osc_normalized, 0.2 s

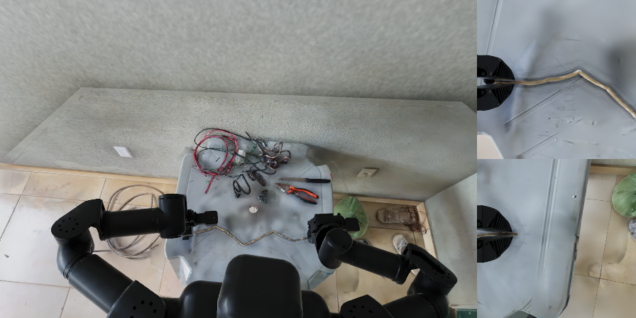R 312 -248 25, -1 0 -100, -99 -14 1, 4. L 290 245 25, 0 -1 -100, -98 -18 0, 4. Camera 52 50 1183, 45 2 -89, 8 -100 2

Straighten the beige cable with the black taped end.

[-0.018, -0.079, -0.019, 0.001, -0.010, -0.100, 1.00, 0.034, 0.047, -0.016, 0.003, 0.002, -0.124, 1.00]
